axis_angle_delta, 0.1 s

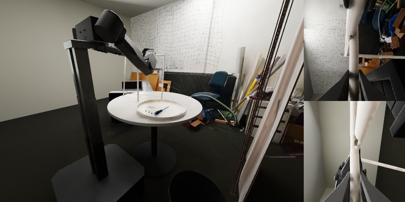R 563 133 499, 18 98 1, 4 0 -100, 16. L 581 232 496, 99 -11 -12, -13 -6 -99, 16. Camera -384 -854 409, 71 63 -31, 67 -75 0

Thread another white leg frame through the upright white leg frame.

right position: 1.0 -1.0 0.0; rotation: 0.04 0.32 -0.95 1.8; gripper: 0.0
left position: -0.1 0.7 -0.4; rotation: -0.10 -0.02 0.99 1.5; gripper: 0.0
